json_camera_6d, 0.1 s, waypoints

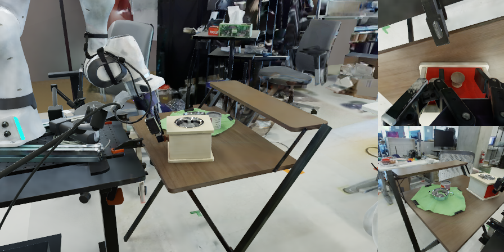R -97 33 1042, 32 87 37, -8 -37 93, 52. Camera 486, 0 -93 -37
{"arm": {"position": [-0.097, 0.033, 1.042], "rotation": [-0.944, 0.328, 0.045, -0.084, -0.368, 0.926], "gripper": 0.052}}

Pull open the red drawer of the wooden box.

{"arm": {"position": [-0.086, 0.043, 1.047], "rotation": [-0.937, 0.344, 0.065, -0.073, -0.375, 0.924], "gripper": 0.052}}
